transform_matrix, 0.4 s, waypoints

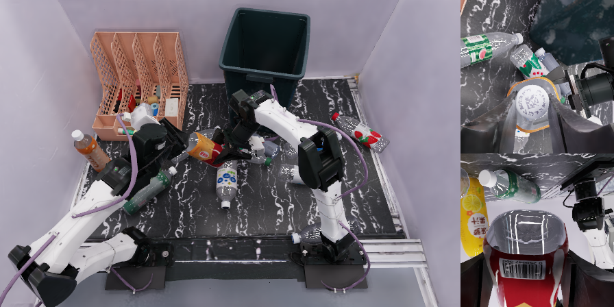R 285 63 162, -34 55 -76, -93 -34 16, 57. L 275 159 282, 90 -13 -41, 14 -81 58, 30. Camera -179 4 954, 51 1 -86, 0 -100 -2
right matrix: 0.169 -0.926 -0.337 0.285 -0.763 -0.340 0.550 0.063 -0.624 0.164 -0.764 0.162; gripper: 0.057
left matrix: 0.408 0.143 0.902 0.275 0.578 -0.805 -0.134 0.159 0.707 0.576 -0.411 0.282; gripper: 0.030

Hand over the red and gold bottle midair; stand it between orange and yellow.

right matrix: 0.169 -0.926 -0.337 0.285 -0.763 -0.340 0.550 0.063 -0.624 0.164 -0.764 0.163; gripper: 0.088
left matrix: 0.408 0.144 0.902 0.275 0.579 -0.805 -0.134 0.158 0.706 0.576 -0.411 0.283; gripper: 0.000
